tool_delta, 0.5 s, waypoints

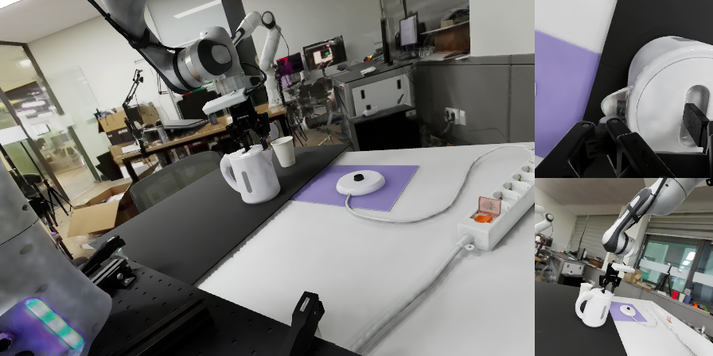R -95 204 827, 6 100 -6, -92 8 38, 58. Camera 379, -10 35 93, 96 28 0

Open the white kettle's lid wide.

R498499509501498502489
